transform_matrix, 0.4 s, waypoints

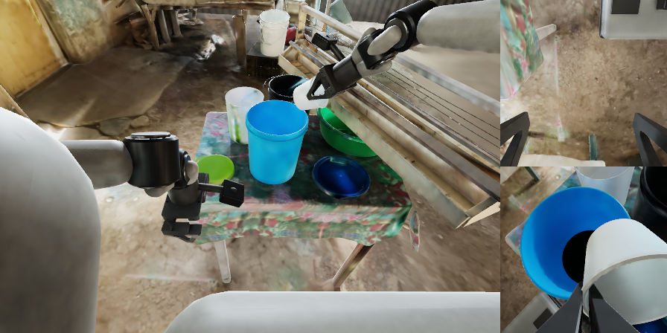R 633 -97 298, 36 55 -75, 68 -71 -18, 4. L 348 180 171, 0 0 -100, -100 1 0, 89. Base. Camera 66 60 625, 69 0 -72, 0 -100 0
right matrix: 0.635 0.682 0.363 0.633 0.448 -0.708 0.547 -0.097 0.630 -0.184 -0.754 0.298; gripper: 0.004
left matrix: -0.005 -1.000 0.002 0.348 -1.000 0.005 -0.004 0.180 0.004 -0.002 -1.000 0.171; gripper: 0.089
base: 0.000 0.000 0.000

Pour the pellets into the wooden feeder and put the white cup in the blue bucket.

right matrix: 0.640 0.740 0.209 0.638 0.568 -0.638 0.519 -0.057 0.517 -0.213 -0.829 0.299; gripper: 0.000
